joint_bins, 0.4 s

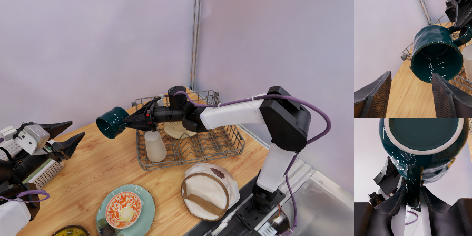R joints 22 95 59 28 -31 100, 402 -23 265, 61 79 -12, -26 5 -96, 14. L joints -3 95 57 62 64 4, 417 129 307, 34 -92 17, -82 -38 -42, 46. Camera -47 89 684, 60 -41 -68, -57 -82 0

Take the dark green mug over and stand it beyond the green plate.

131 137 124 149 127 138 0 129 133 131 142 130 122 142
